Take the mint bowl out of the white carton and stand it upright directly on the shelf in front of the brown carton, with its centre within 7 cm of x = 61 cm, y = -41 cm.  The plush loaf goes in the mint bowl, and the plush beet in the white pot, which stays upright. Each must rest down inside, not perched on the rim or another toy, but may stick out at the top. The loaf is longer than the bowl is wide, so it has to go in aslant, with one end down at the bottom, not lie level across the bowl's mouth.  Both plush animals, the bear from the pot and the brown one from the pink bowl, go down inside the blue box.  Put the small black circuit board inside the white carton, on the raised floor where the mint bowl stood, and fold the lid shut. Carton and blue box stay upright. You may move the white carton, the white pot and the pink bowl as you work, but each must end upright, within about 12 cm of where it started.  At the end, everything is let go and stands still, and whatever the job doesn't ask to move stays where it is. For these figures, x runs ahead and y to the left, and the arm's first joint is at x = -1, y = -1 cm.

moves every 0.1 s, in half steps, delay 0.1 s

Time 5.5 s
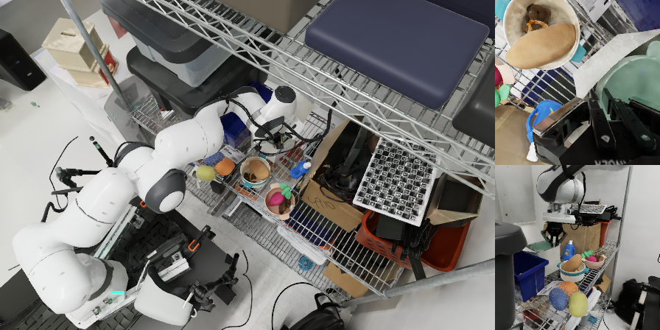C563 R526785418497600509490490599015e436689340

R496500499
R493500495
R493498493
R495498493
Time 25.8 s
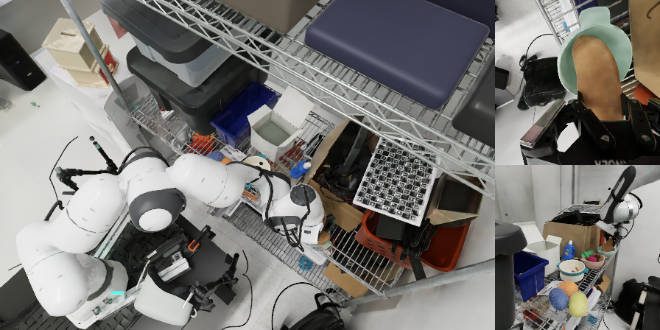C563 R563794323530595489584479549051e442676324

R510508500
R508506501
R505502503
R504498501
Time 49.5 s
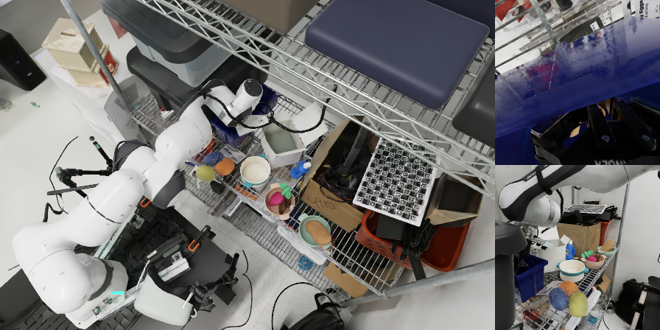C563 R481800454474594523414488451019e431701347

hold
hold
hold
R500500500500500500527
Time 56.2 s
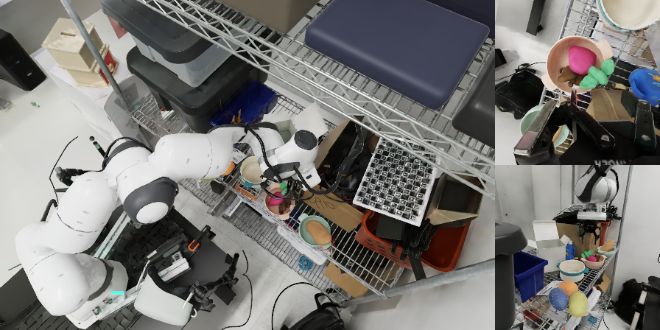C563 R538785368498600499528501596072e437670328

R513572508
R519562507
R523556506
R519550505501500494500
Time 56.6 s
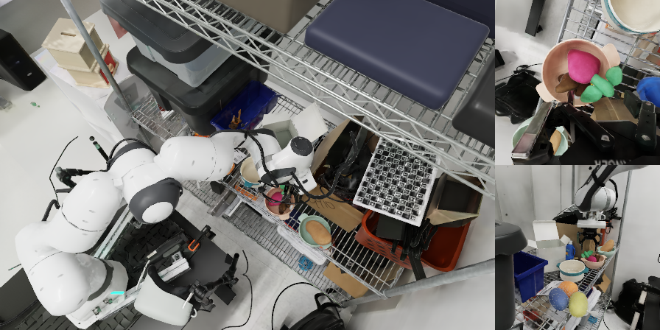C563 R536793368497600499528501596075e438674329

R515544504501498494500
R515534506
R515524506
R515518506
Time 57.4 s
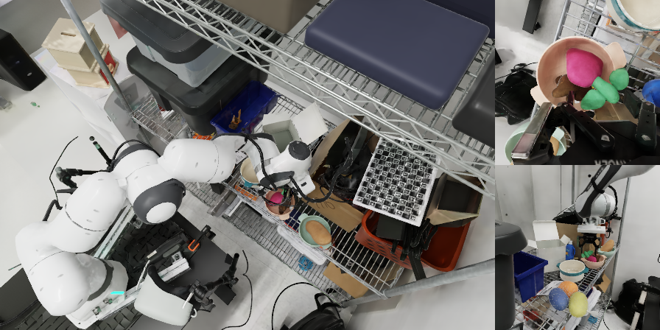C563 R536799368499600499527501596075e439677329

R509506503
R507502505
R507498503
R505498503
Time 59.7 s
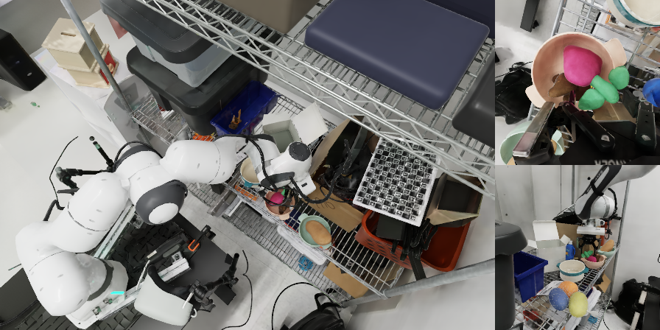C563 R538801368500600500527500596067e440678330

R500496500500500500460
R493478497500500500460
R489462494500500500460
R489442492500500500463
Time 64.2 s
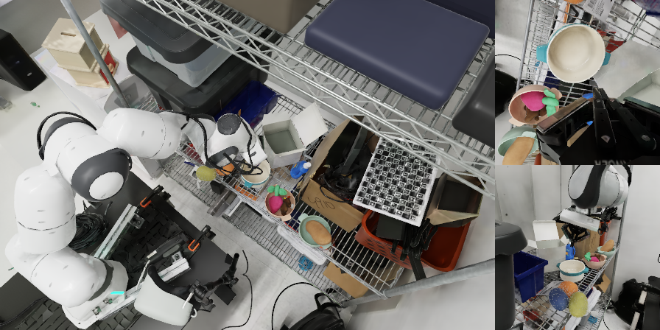C563 R512775395529594517525475594008e414650332

R566520431482538537521
R581522421478544542512
R587526422474548542500
R581530435476544538500
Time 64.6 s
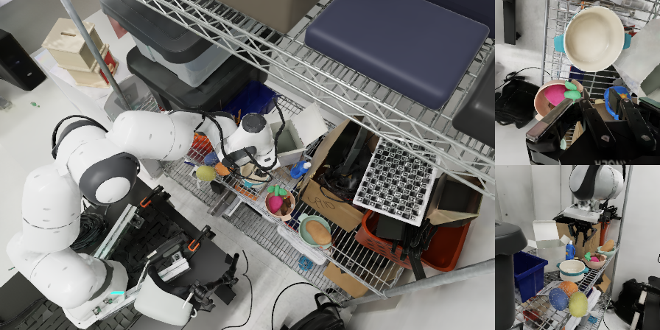C563 R519776383513599504546490588035e419654332

R571532448475540532500
R558532467478530526500
R545528479481524521500
R531522493486516514500
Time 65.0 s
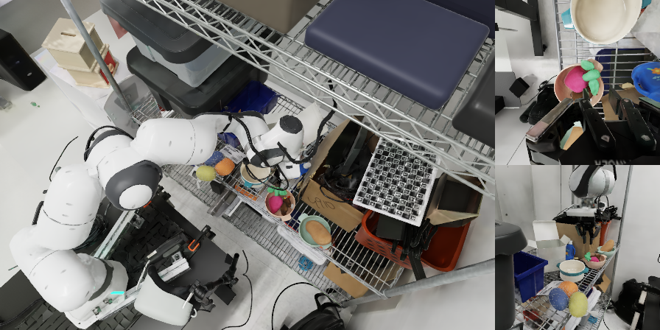C563 R529779371497600492564508577035e429664333

R523516503491510509500
R511508508495504507500
R504504512497500507500
R500500510
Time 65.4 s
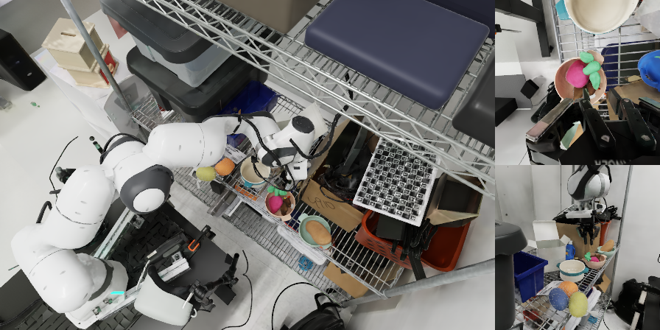C563 R532781370493599488568514572035e434672333

R498500510
R497502509
R495502507
R497502507
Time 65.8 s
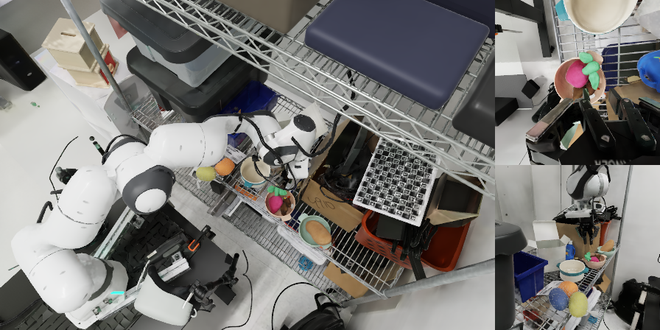C563 R533781370491599487568515572035e434673334

R499502506
R499502504
hold
hold
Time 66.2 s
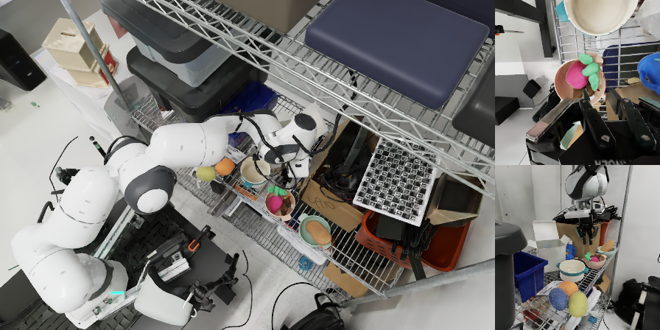C563 R532781371491599486567516572035e435675334

hold
hold
R498518500495500505505
R498538498487502510505
R502556498482502513500
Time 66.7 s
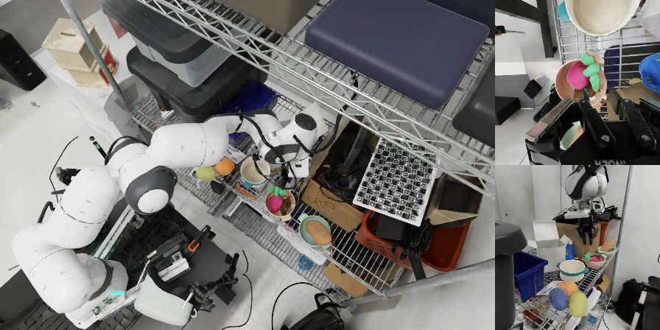C563 R532782370489598485567518572038e436677334

R510570496480502513500
R518568497483500509500
R524560498486500504500
R518550497492500499500
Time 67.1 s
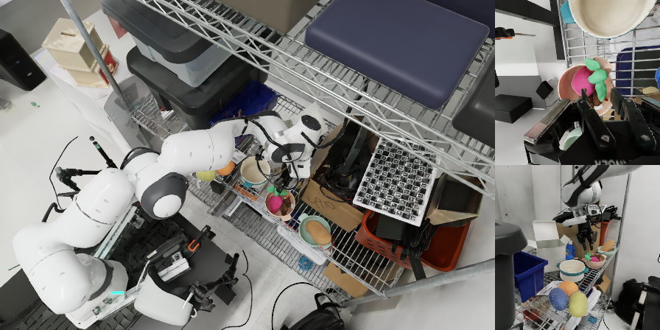C563 R530790370480595478565530570040e440689334

R512540496495500497500
R503528493
R499520494
R504512497
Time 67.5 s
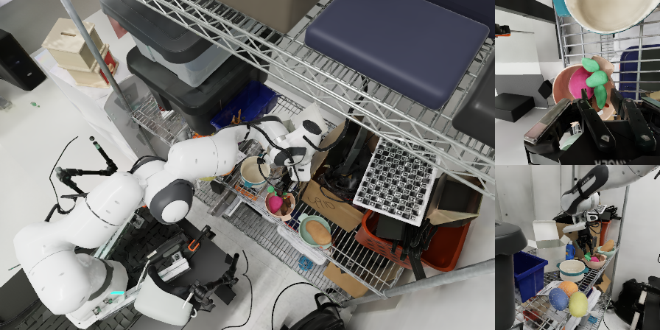C563 R530797368479595475565532569040e442697334

R504508499
R504506499
R504506499499500494500
R504506499
R504506501
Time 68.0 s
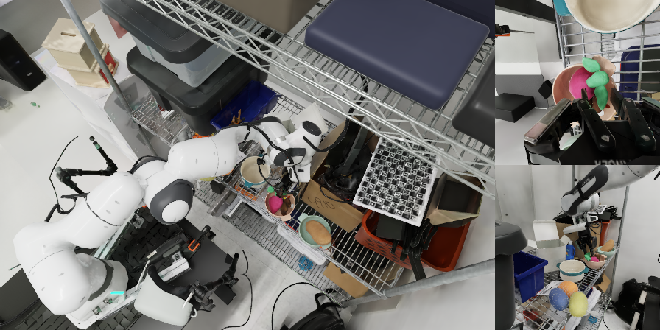C563 R530797368479595475565533569040e442697334

hold
hold
R495498497
R495498497
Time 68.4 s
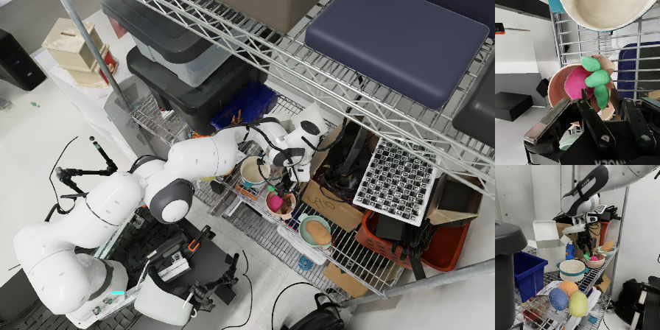C563 R531798369481595475566531569040e442697334

R495498497
hold
hold
hold
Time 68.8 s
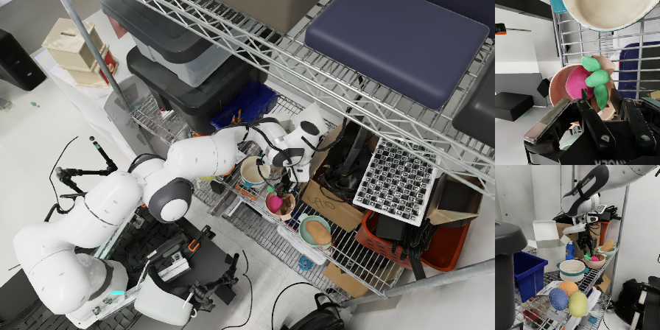C563 R531798368481595475566531568040e441695334

hold
hold
R500500502500498500461
R500498502500498500461
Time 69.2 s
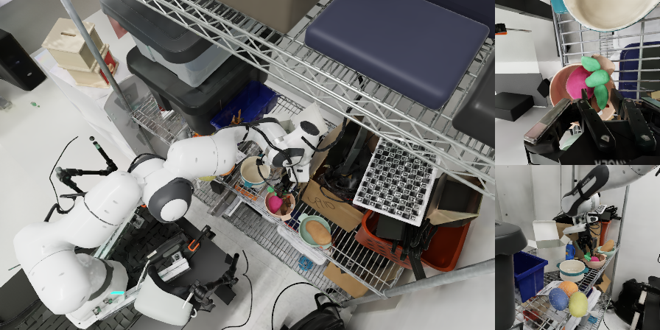C563 R531798368481595475566531568038e441695334

R500498502500500500464
R502498500500500500474
R502498500500500500484
R502498500500500500493
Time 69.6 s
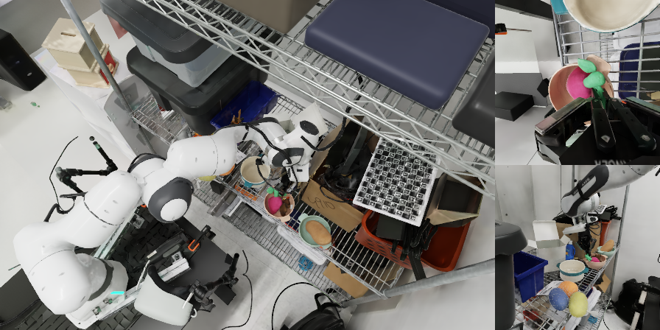C563 R531798368481595475566531569008e441695334

R500480500506500497494
R500464498512500496494
R495444497517500493494
R488428498521500491494
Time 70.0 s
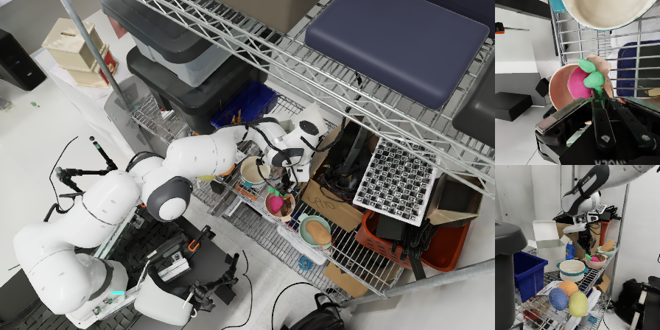C563 R531797368483595476566530569006e441693334

R472408504526500486495
R455394513532500483500
R435406522532500483500
R421424528530500485500
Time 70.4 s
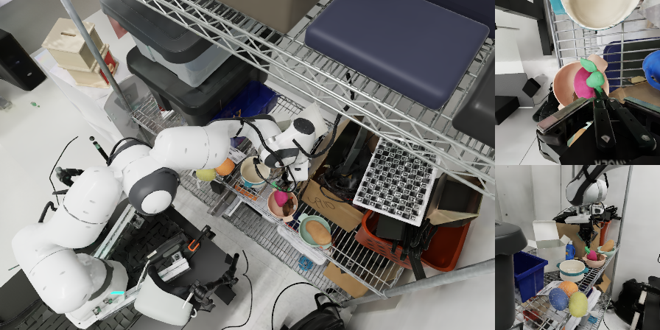C563 R533785370493599487568514572003e435675334

R426452522525500490497
R441472513519500493498
R464486502512500496498
R485492496508500499498
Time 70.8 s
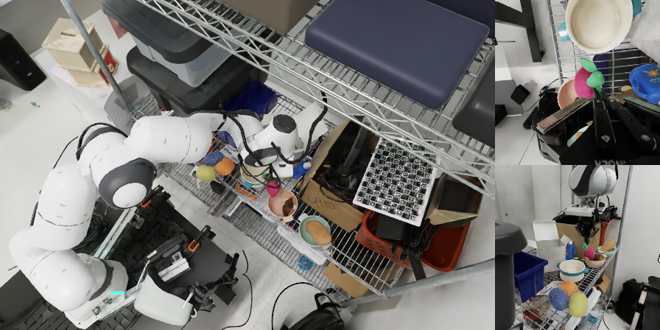C563 R524777375500600496568503573003e426660332

R497494496508502499498
R506492497508502499498
R508492499506502499498
R508490501506500499498
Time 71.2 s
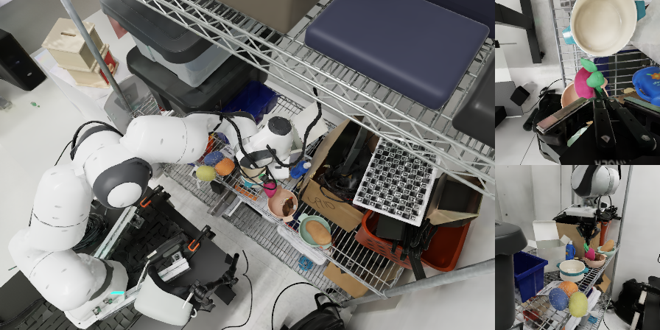C563 R522777374500600497568502573003e424658332

R508490501
R508492497
R505496495
R503500495
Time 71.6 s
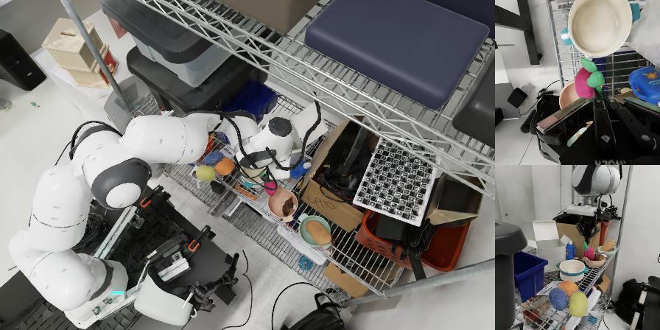C563 R522776374500600500568500573003e424657331

hold
hold
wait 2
R493496507498490500498
R486492514498478500498
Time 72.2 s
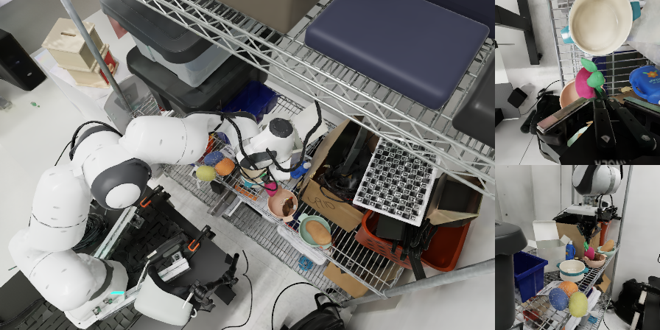C563 R522776374500600500568500573003e424657331

R474482528494456501498
R466474542490436500498
R457472551486424500498
R454474554482418501498
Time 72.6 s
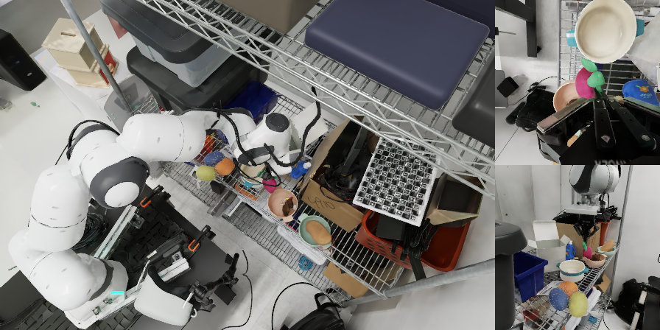C563 R520774378501600499550501587003e423656332

R452482556476416502498
R456490555472414500498
R460494557470414503498
R465498558468414503498
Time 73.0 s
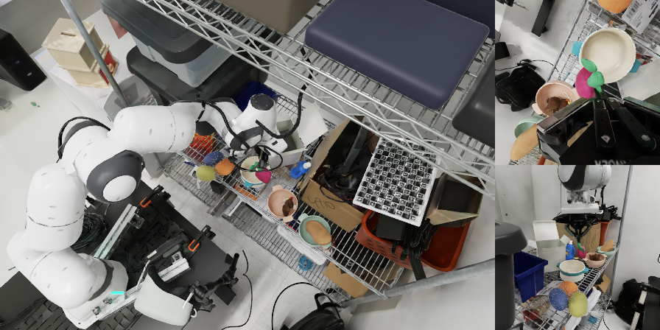C563 R512772388504600491508508599002e419655334

R473504559468418505498
R481512560468422505498
R494538554470436505498
R505562548474450502498
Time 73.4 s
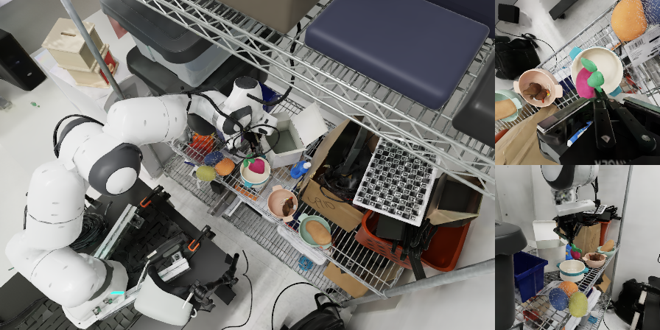C563 R504772398507598483466519592002e417658338

R515582532480468501498
R521592519486484498498
R524584508488492498498
R526570508491496495498
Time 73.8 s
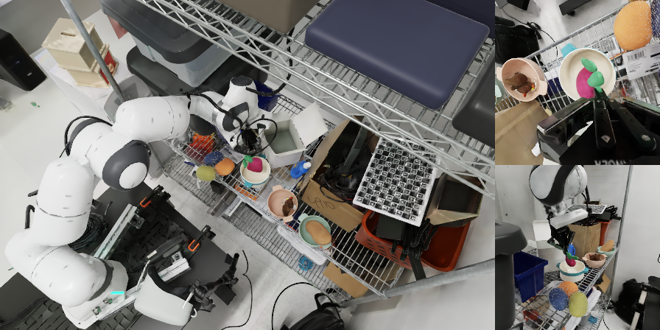C563 R502782403508597477452524584002e418665343

R523554505495496495498
R516542501495498495498
R516526500497498494499
R516516501497498494499
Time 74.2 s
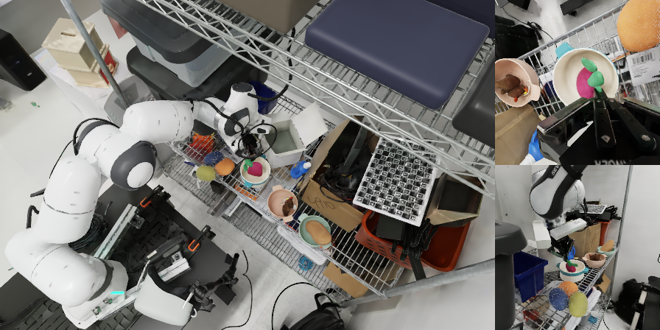C563 R502790403508597476450525583002e420670345

R516508501497500494499
R516508500
R514508500
R514508500
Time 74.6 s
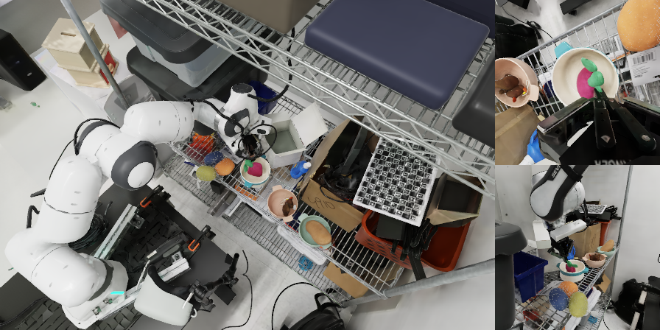C563 R502791403509597476450525583002e420671346

R514508502
R510506502
R509506505
R505502503
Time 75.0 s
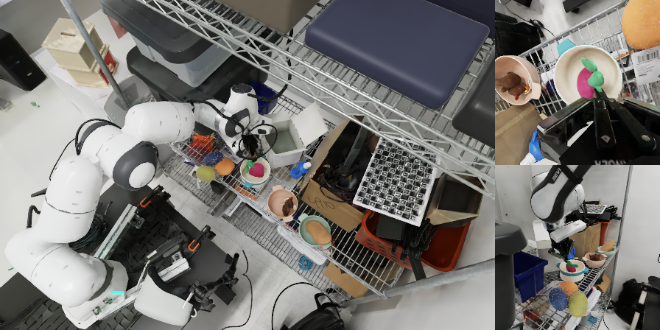C563 R504792402511596475451527583002e420672346

hold
hold
hold
hold
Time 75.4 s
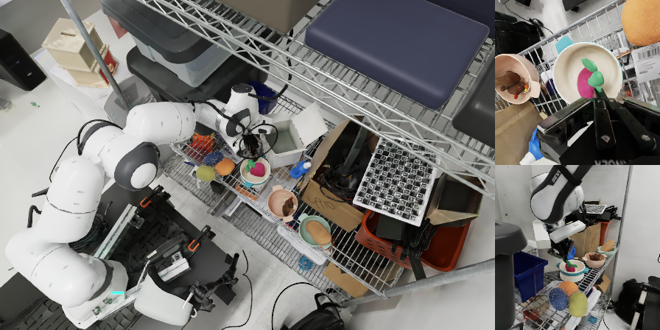C563 R505792403511596475451527583001e421672346

R498500498
R498500498
R498498498
R498498498
R498500498
R498498498
R498498498
R498500498
R498500498
R498498498
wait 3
R498498500500498500540
R498498500500498500540
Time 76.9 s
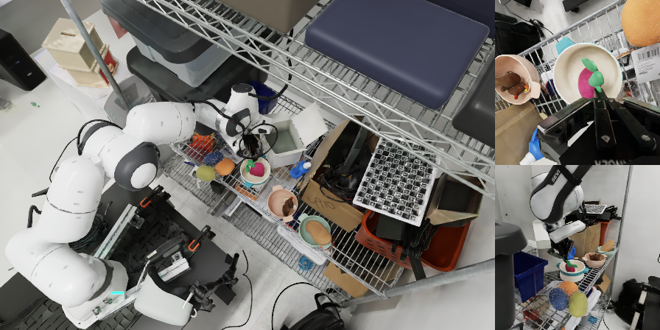C563 R504792403511596475451527583003e421672346

R498498500500498500540
R500498498500500500538
R496478501500500500528
R492456501500500500518
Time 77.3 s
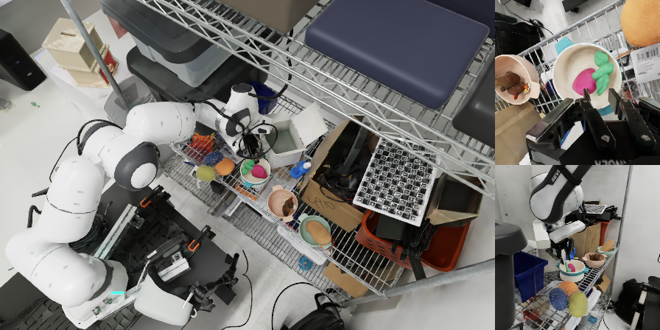C563 R504792403511596475451527583038e421672346

R496438484502490502509
R501426467506480501500
R516442421510460500500
R532462380516442500500
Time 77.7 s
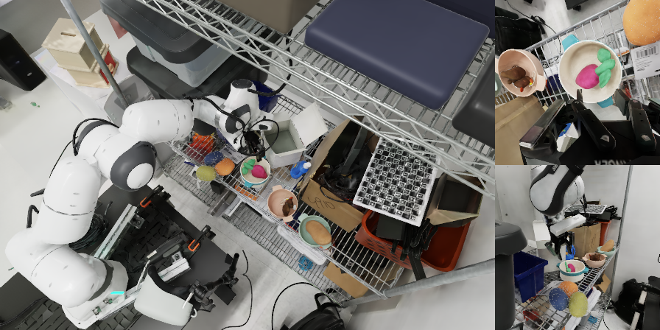C563 R506785402512596476446527580052e421668343

R546488353520430497500
R551504344521424495500
R552516352521422491500
R552520364521422489500
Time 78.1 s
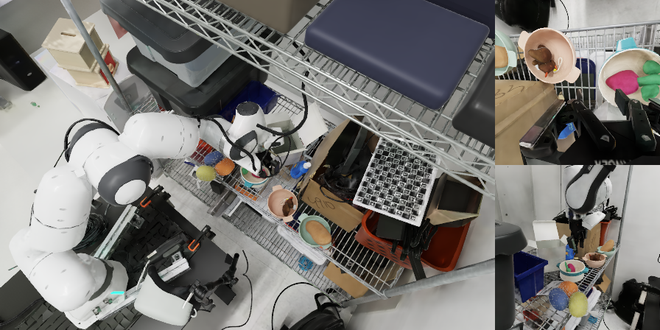C563 R518783383520597489423522560052e424657331

R547520385516430485500
R545518400514438484500
R535512424512448484500
R528508443510458486500
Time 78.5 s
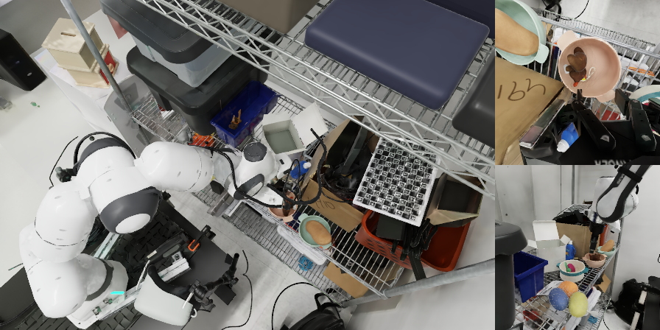C563 R528788364526596505408523532052e432655318

R518502463506470489500
R511502478504478489500
R505502491505486491500
R498502500503492493500
